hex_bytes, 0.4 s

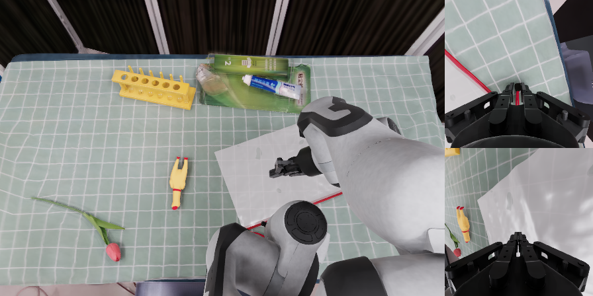R 147 817 245, -59 81 -1, 81 59 1, 1. L 129 824 67, -1 100 0, -37 0 -93, 13. Camera 845, 0 93 36, 100 0 0

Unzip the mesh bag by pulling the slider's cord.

7F7800807800800800FE75ED85D7FB8077EEB11FFF
